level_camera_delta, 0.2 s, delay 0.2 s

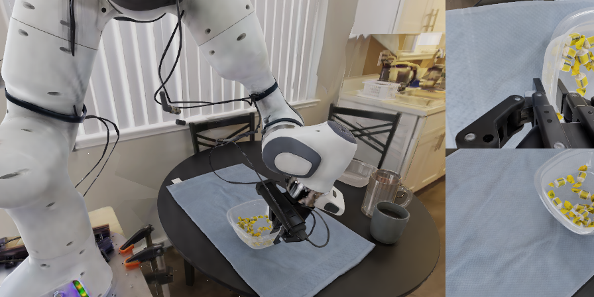R 146 488 523, -26 95 18, -43 -29 86, 17. Camera 582, 0 40 92, 100 -1 0

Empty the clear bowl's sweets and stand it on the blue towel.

R522495534499502493484
